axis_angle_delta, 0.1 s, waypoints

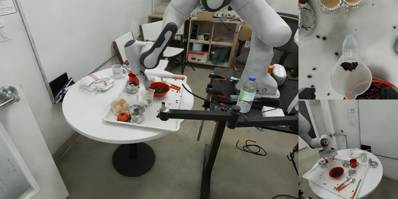R 606 101 150, -21 -17 -96, 64 -77 -1, 78. Camera 260 1083 770, 25 -78 -58, -95 -30 0

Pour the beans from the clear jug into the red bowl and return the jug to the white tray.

position: 0.0 0.0 -0.4; rotation: -0.70 0.31 0.64 0.9
